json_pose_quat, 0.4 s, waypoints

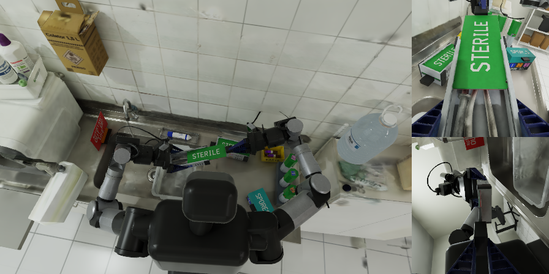R 361 -115 239, -20 96 -21, -18 -24 -95, 16. L 323 90 183, 8 -95 -30, -96 -15 22, 80. Camera -109 -14 1239, 47 1 -88, 5 -100 1
{"right": {"position": [0.361, -0.115, 0.239], "rotation": [0.616, -0.776, 0.007, 0.133], "gripper": 0.016}, "left": {"position": [0.323, 0.090, 0.183], "rotation": [0.450, 0.652, -0.472, 0.387], "gripper": 0.080}}

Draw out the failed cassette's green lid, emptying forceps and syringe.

{"right": {"position": [0.363, -0.126, 0.241], "rotation": [0.615, -0.777, 0.007, 0.133], "gripper": 0.000}, "left": {"position": [0.320, 0.106, 0.180], "rotation": [0.450, 0.651, -0.472, 0.388], "gripper": 0.060}}
